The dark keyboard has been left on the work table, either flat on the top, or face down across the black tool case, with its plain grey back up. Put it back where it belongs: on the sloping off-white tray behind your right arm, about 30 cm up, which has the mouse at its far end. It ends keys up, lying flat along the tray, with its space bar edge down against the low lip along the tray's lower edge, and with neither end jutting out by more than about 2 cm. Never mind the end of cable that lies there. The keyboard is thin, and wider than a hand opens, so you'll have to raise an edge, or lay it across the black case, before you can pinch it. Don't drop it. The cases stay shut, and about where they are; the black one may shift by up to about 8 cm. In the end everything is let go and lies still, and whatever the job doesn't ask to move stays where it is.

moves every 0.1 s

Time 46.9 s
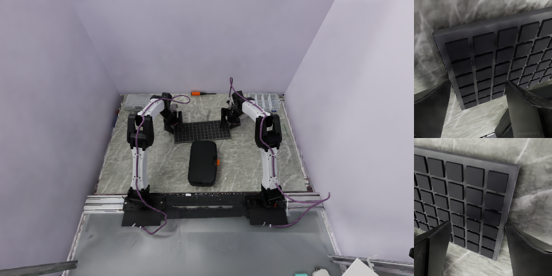C559 R529738407460590519591537517066 L457739399535594503593465510066

R480488501505498505500 L519488503504502493500
R480488501505497505500 L519488503504502493500
R480488501505497505500 L519488503504502493500
R480488501505497505500 L519488503504502493500
R480488501505497505500 L518488503504502493500
R480488501505497505500 L518488503504502493500
R480488501505497505500 L519488503504502493500
R480488501505497505500 L519488503504502493500
R480488501505497505500 L519488503504502493500
R480488501505497505500 L519488503504502493500
R480488501505497505500 L519488503504502493500
R480488501505497505500 L518488503504502493500
R480488501505497505500 L519488503504502493500
R480488501505497505500 L519488503504502493500
R480488501505497505500 L518489503504502493500
R480488501505497505500 L518489503504502493500
R480488501505497505500 L518489503504502493500
R479487501504497505500 L519488503504502492500
R479487500504497506500 L520487502503502492500
R477486499503497506500 L522486501502502491500
R475485497502497507500 L524484500502502490500
R473483496501496508500 L526483499501502489500
R471482494501496509500 L528481498500502488500
R471482494500496509500 L528481497500502487500
R470482493500496509500 L529480497500502487500
R470482493500496509500 L529480497500502487500
R470481493500496509500 L529480497500502487500
R470482493500496509500 L529480497500502487500
R470482493500496509500 L529480497500502487500
R470481493500496509500 L529480497500502487500
R470482493500496509500 L529480497500502487500
R470481493500496509500 L529480497500502487500
R470481493500496509500 L529480497500502487500
R470481493500496509500 L529480497500502487500
R470482493500496509500 L529480497500502487500
R470482493500496509500 L529480497500502487500
R470481493500496509500 L529480497500502487500
R470482493500496509500 L529480497500502487500
R470481493500496509500 L529480497500502487500
R470481493500496509500 L529480497500502487500
R470481493500496509500 L529480497500502487500
R470481493500496509500 L529480497500502487500
R470481493500496509500 L529480497500502487500
R470481493500496509500 L529480497500502487500
R470481493500496509500 L529480497500502487500
R470481493500496509500 L529480497500502487500
R470482493500496509500 L529480497500502487500
R470482493500496509500 L529480497500502487500
R470480494500496509500 L529479498500502487500
R470479494500496509500 L529478498500502487500
R469475495501496510500 L530475499501502487500
R468472495502495510500 L530472500502502487500
R467468496503495510500 L531469501503502487500
R466465497504495510500 L531465502504503487500
R466461498504495511500 L532463503504503487500
R465458500506495511500 L532460505505503487500
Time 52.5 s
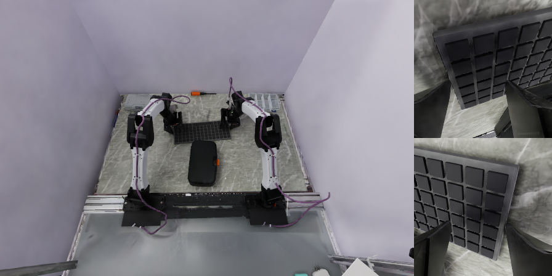C559 R528738406461590518592537516066 L456739398535594501593465511066

R466457502507495512500 L533459508507503486500
R466458503507495512500 L534458510508503486500
R466458502507495512500 L534459511508503486500
R466458502507495512500 L534459511509503486500
R466459502507495512500 L534460511509503486500
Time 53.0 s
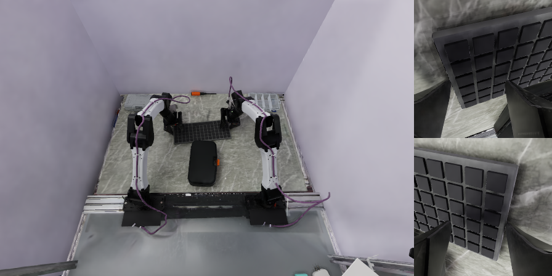C559 R528737406461590518592537516066 L456738397535594500593465511066

R466460502507495512500 L534461511509503486500
R466460502507495512500 L534461511509503486500
R466460502507495512500 L534461511509503486500
R466460502507495512500 L534461511509503486500
R466460502507495512500 L534461511509503486500
R466458502507495512500 L534459511509503486500
R466457502507495512500 L534458511509503486500
R466453502507495512500 L534453511509503486500
R466449501507495512500 L534449511509503486500
R466445501507495512500 L534444511509503486500
R466443500507495512500 L534441510509503486500
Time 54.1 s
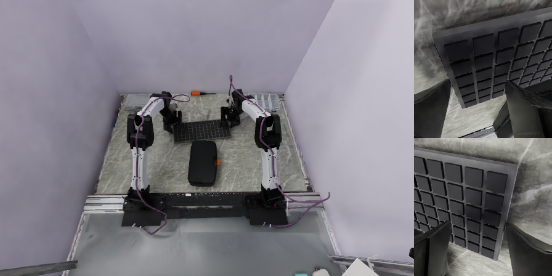C559 R528734407461590518592537517066 L456735398534594500593466511066

R467441499506495512500 L534439509509503486500
R467440498506495512500 L534438508508503485500
R467439497506495512500 L535438507508503485500
R467440496506495512500 L535438506508503485500
R467441495506495512500 L535441505508503485500
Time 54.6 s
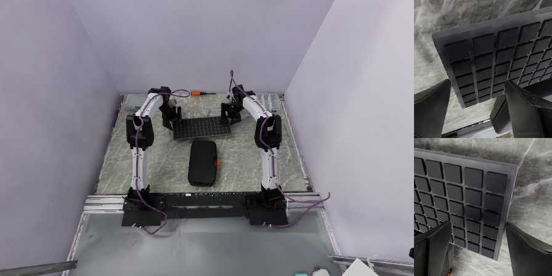C559 R528728408461590518592536517066 L456728399534594501593466511066

R467441494506495512500 L535442504507503485500
R467441494506495512500 L535442504507503485500
R467440494506495512500 L535442503507503485500
R467440493506495512500 L535447502506503485500
R467442492505495512500 L535452499505503485500
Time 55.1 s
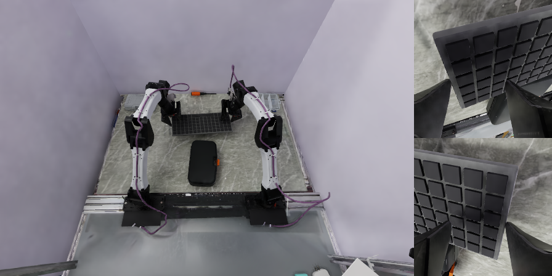C559 R528720409461590519592536517066 L456717400534594504593465510066

R467447489505495512500 L535457497504503486500
R467450486504495512500 L535461495504503486500
R467456481504496512500 L534465491503504486500
R468457478505496512500 L534468488504504486500
R469457474506497513500 L535468485504505485500
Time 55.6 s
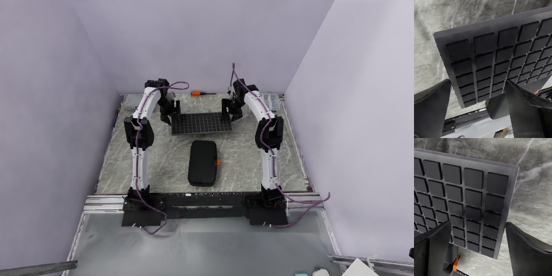C559 R528717405461590518592536516066 L456715398534594501593466511066

R469458473507497513500 L535468481505505485500
R469460474507498513500 L536461481508505485500
R470463476508498513500 L536455482511505484500
R471467474508499513500 L537453481512506483500
R471469472508499513500 L538456480512506483500
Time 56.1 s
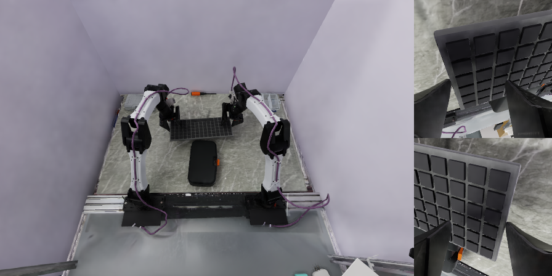C559 R527714395460590518592537515066 L455716389534594497594467511066

R471469470508499513500 L538460477511506483500
R470469470509500513500 L539463475510507483500
R470469469509500513500 L540464474510507482500
R470470469510500513500 L540464473510507482500
R469470469510500514500 L541465472510507481500
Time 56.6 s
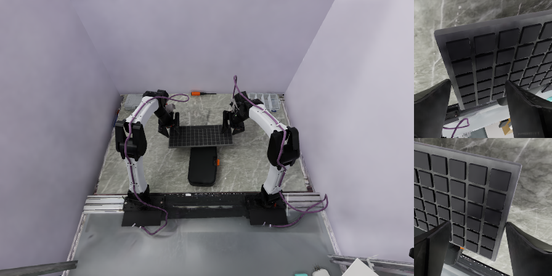C559 R528714380461590519592537512066 L455716378534594496594467507066

R469472469510501515500 L541465472510507481500
R468473471510501516500 L541467473510507480500
R467473473510501516500 L541468473509507480500
R467475479510500516500 L541471477509506480500
R467476483510500517500 L542473480509506480500
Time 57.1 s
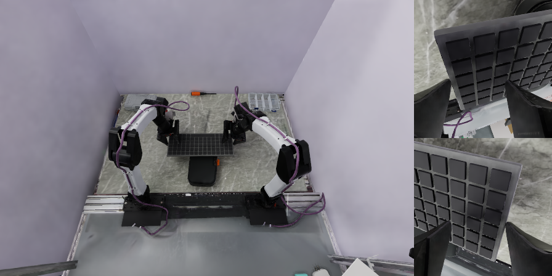C559 R528714366462590521593536509066 L455716367534594495594467503066

R467480491510500517500 L542477486508505480500
R467482497510499517500 L541479491508505480500
R467483504510499517500 L540481498508504480500
R466482509510498517500 L540481502508504480500
R467481512510498516500 L540479504508504480500
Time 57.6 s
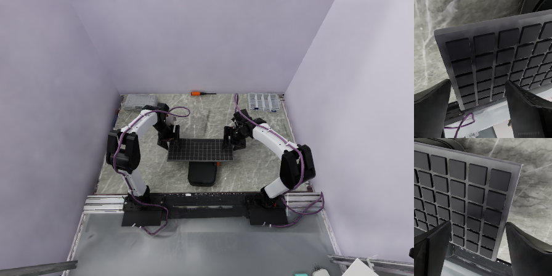C559 R528719360463591521593536506066 L456721362534594495594466501066

R467477513510497516500 L540475504508503480500
R467478513510497516500 L540476504507503480500
R467480511510497516500 L540477503506503481500
R467482511509497516500 L539478503506503481500
R468483511509497516500 L539478503506503481500
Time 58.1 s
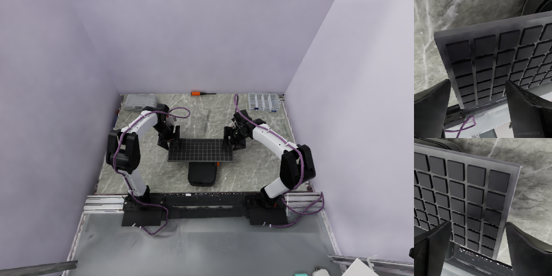C559 R528719360464590522593536506066 L456722362534594496594466500066

R468482510509497516500 L539480503506503481500
R468482510509497516500 L539480503506503481500
R468480510508496516500 L539479504506503482500
R468479510508496516500 L538478504506503482500
R468478509508496516500 L538477504505503482500
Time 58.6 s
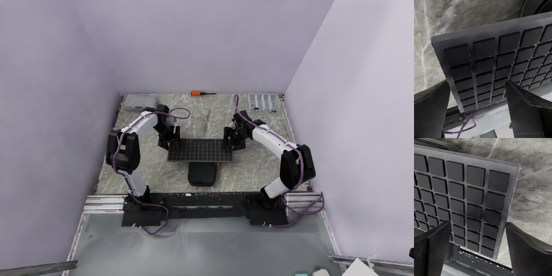C559 R528720361464590523593536506066 L456723362535594496594465500066

R468478510508496516500 L538477504505503482500
R468478510508496516500 L538477504505503482500
R468478510508496516500 L538477504506503482500
R468478510508496516500 L538477504505503482500
R470479509508497515500 L535478504505503483500
R472480509508497514500 L533478504505503484500
R479484508507498510500 L527480504506503487500
R485487507506499507500 L520481504506502490500
R493490506506500504500 L512483504506502493500
R501493505505501500500 L505484504505502497500
R511493504504502499500 L496482504505501498500
R520494504504502498500 L486480505505501500500
R527495504503503501495 L477477507506500499500
R531496502503503504500 L469474509506498499500
R524502500501504510495 L465472511506494499505
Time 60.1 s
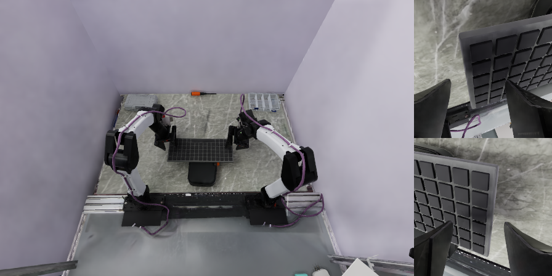C559 R534720362462589525592539501061 L450723362535594496594465502066

R514506499500504516500 L466471513507492499505
R505507501500504521500 L468471514507491499510
R500505504502505525500 L468472514507490500507
R499500505503506527495 L468472513507489500511
R498497505504506529495 L467473512506488500507
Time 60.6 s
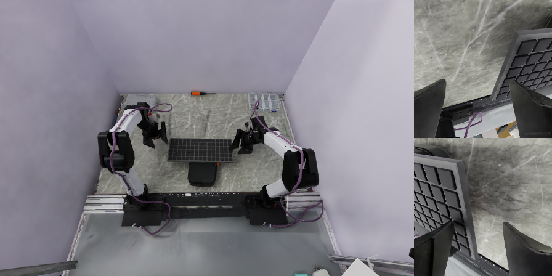C559 R537725360444580524580559490057 L437720366535594502592465516079

R499492503505506530493 L467473510506488500510
R500489502506506531500 L468473509506489500506
R501485498507505531495 L475474507506491500506
R502482496508504531500 L481475506506494501500
R504478492509503531495 L490477505507497501500
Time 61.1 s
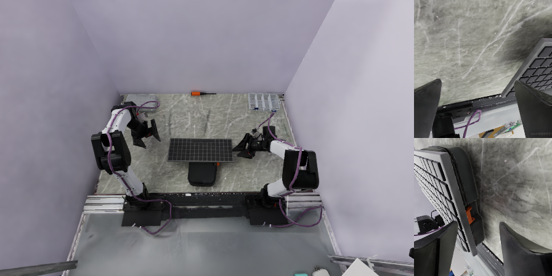C559 R539726358424557531554582482050 L426719367534594506589465529088

R505477490510502529500 L495477506507499501500
R504478491510501523500 L497478506507500501500
R503479492510500519500 L497478506507500501500
R502480493510499515500 L497478505507500501500
R504483492508499513500 L497478505507500501500
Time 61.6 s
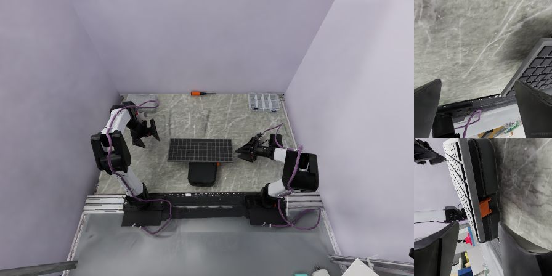C559 R541722355414535536531594484048 L426717367534594508589465529088

R504485492507500512500 L497480505506500501500
R504487492506500510500 L498486504504500500500
R503489491506500509500 L500496501
R504489491506499509500 L501503498
R503490493506499507500 L501504498
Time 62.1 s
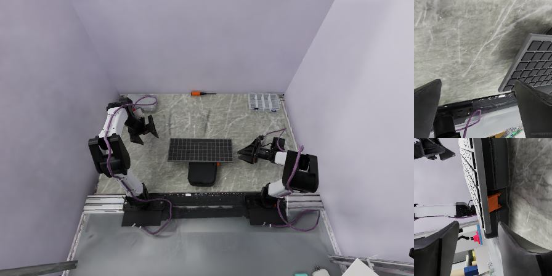C559 R542719352411524538521597487048 L425712368533594513590465527088

R503492495505499505500 L501504499
R501494497503499503500 L501504499
R501495497503500502500 L501504499
R501496498 L501504499
R501497498 L501504499
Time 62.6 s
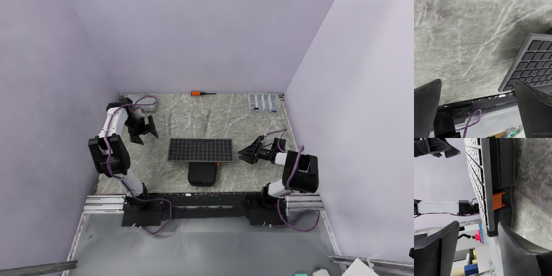C559 R542718351410521538518598489048 L425712368533593513590465527088

R501497498 L502504499
R501497499 L501504499
L501504499
L501504499
L501504499
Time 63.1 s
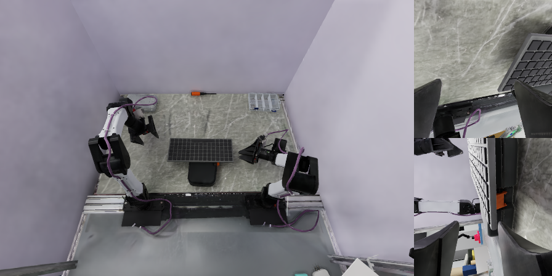C559 R542717351410519538517598492048 L425713368534593512589464527088

L500503500
hold
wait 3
R499502501
R497503501
R493504503
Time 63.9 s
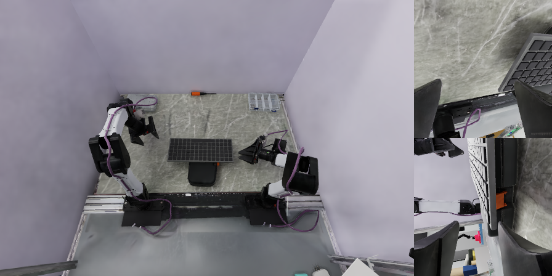C559 R542717351410519539517598491048 L425713368534593511589464527088

R490506504500499501500
R487508507
R486509509
R486507512502500500500
R486506515503501500500
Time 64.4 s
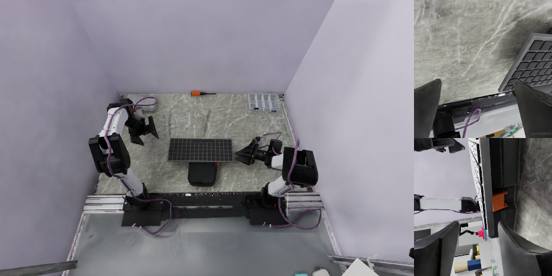C559 R537720351408517535514599490048 L425713368534593511589464527088

R485505516504502500500
R484504517504503500500
R483502518505504500500
R482501519505505500500
R482501519505505501500
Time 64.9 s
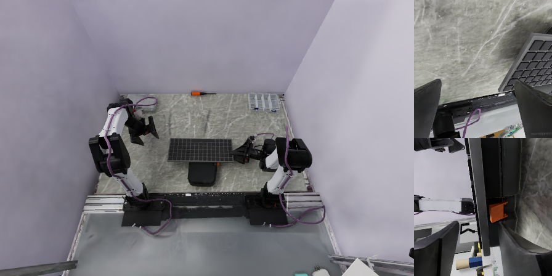C559 R531722353407515533512599490048 L425713368534593511589464527088

R482500519505505501500
R483500519505506501493
R483498520506506501493
R483498521506506501491
R483498522506506500500
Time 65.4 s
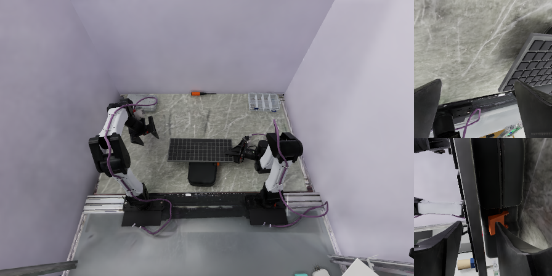C559 R524724354406513532510599489039 L425713368534593511589464527088

R484497524506506500491
R486496524506506500494
R489497522505506500484
R493499519504505499488
R495498517504505499480
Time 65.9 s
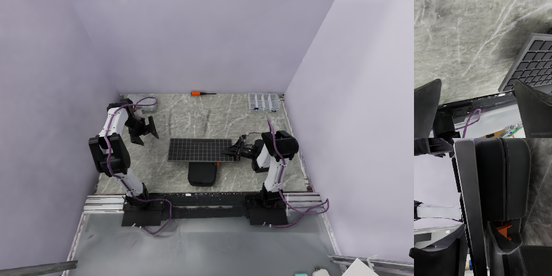C559 R520724356406512533510599491020 L425713368534593511589464527088

R497498516504505499488
R497498515504504499491
R497500515502504499500
R497501514502504499500
R497502513501505499500
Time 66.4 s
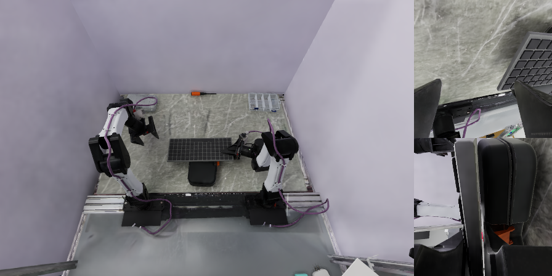C559 R520722357406510533509599495012 L425713368534593511589464527088

R499503511500505499494
R500504509499505499495
R501498508499505500490
R502493506498505501491
R502477506499505504492
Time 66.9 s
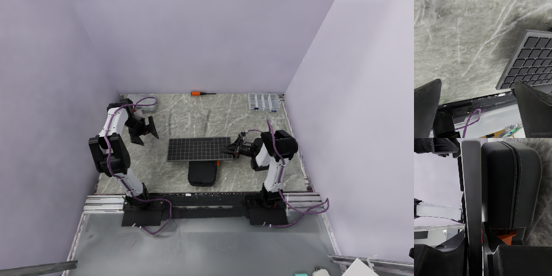C559 R519721358406509534509600497009 L425713368534593511589464527088

R502462506500504507492
R502444509502504508492
R502431508504502510492
R500414504508498510492
R499427500509496509492
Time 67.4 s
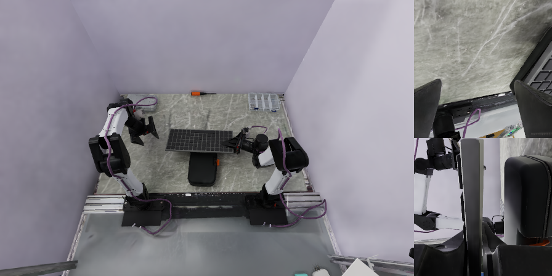C559 R519707363409507542504600492009 L425713368534593511589464527088

R499424499509495508492
R501427494507495507492
R501421490505495506492
R502424487508495506492
R502434486509495506492
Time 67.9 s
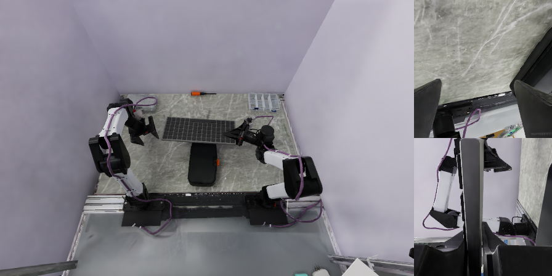C559 R519686364409502542499600495009 L425713368534593511589464527088

R501456488507495505492
R501473490505495504492
R501476491507495503492
R501472491510495504492
R501470491512495504492
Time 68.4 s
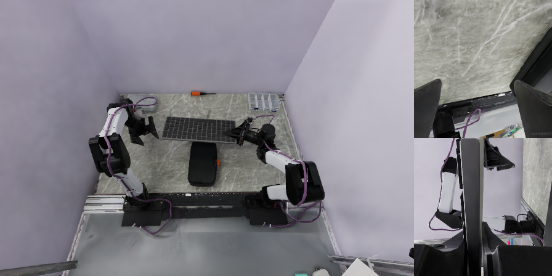C559 R519685363409504542499599488009 L425713368534593511589464527088

R501468491513495504492
R501468492514495504492
R500470491514495504492
R500477492512496503492
R500487496509498502492
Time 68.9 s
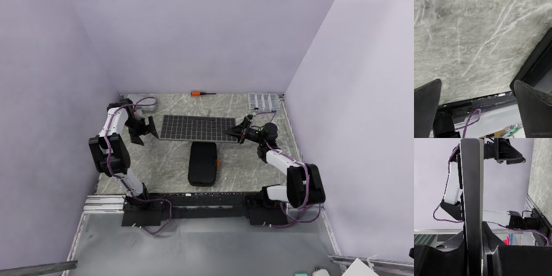C559 R519679361408499538496600495009 L425713368534593511589464527088

R501494500505500501492
R501498503503502500492
R501501505
R501503505
R501503505
R501502502499501499492
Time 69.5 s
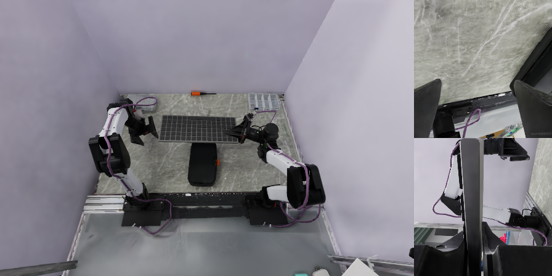C559 R519677359407496535495600500009 L425713368534593511589464527088

R502501499499499499492
R504499490498494499492
R506496480497489498492
R507493465495481497492
R506489454494475497492
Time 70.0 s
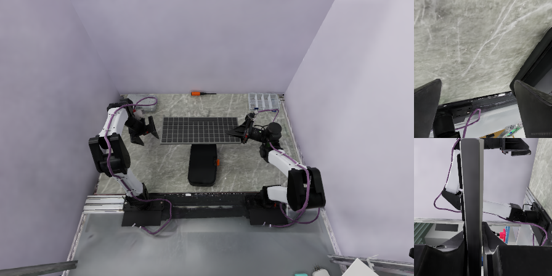C559 R521674356405496530496600501009 L425713368534593511589464527088

R501488446492472497492
R496491443490470496492
R495497452487475496492
R490498455485477496492
R486500455485478496492
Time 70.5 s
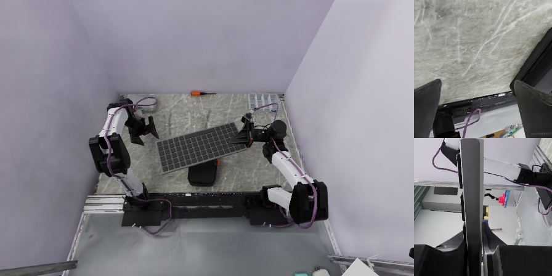C559 R521666339400498503498600503009 L425713368534593511589464527088

R483500456484479496492
R483499455485479496492
R484498455485480495492
R485497455484480495492
R485496455484480494492
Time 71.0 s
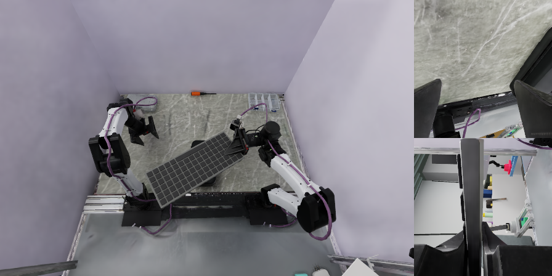C559 R515662324402499481499600500009 L425713368534593511589464527088

R486496454484480493492
R486496456484481492492
R487496456484481490492
R487497457484482489492
R487497459484483488492
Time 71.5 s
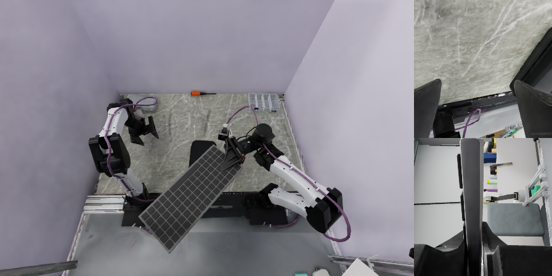C559 R510655304411500453501600497009 L425713368534593511589464527088

R488499459486484488492
R489499459487485488492
R490498459488485487492
R493498458489485487492
R495497457489485486492
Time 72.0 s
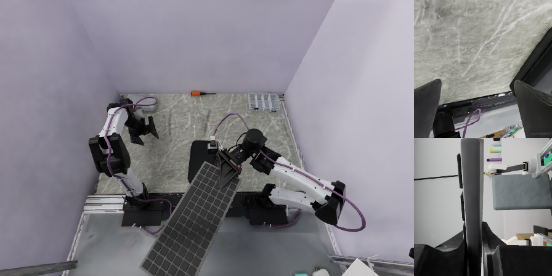C559 R508650286424500435505600494009 L425713368534593511589464527088

R497499457490485486492
R497503471491489486492
R499503471492489485492
R501502469493489485492
R502501461493486484492
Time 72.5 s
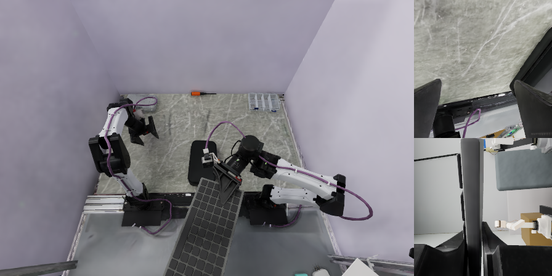C559 R509645272436501424510599493009 L425713368534593511589464527088

R502504467494487485492
R506504468494487485492
R507504468495488485492
R510502462496486484492
R509503468497487485492
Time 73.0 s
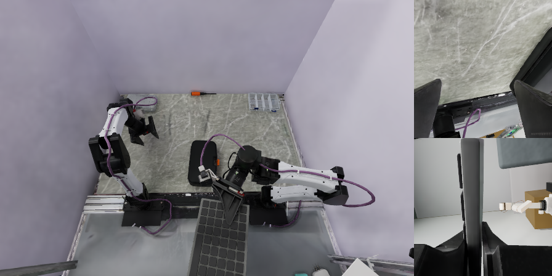C559 R513642258450502413516599493009 L425713368534593511589464527088

R513503469498486486492
R515505469498486485492
R518506463499485484492
R515507469499487485492
R519507471499486486492
